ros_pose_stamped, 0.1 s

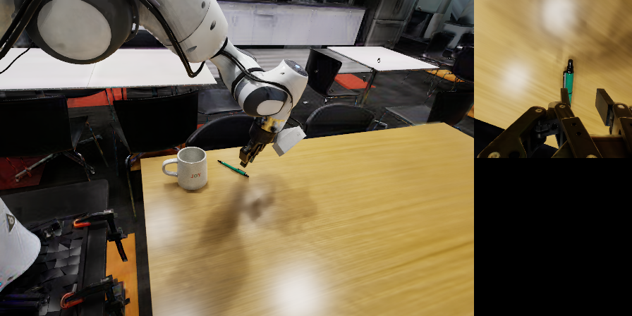R 641 138 73, -15 24 -96, -86 -52 0, 34. Camera 325 -471 579, 33 74 -59, 93 -36 9
pose: {position: {x: 0.6409, y: 0.1379, z: 0.0725}, orientation: {x: -0.862, y: 0.488, z: 0.124, w: 0.067}}
gripper: {position: 0.0345}

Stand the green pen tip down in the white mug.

pose: {position: {x: 0.6476, y: 0.1439, z: 0.0723}, orientation: {x: -0.868, y: 0.471, z: 0.139, w: 0.075}}
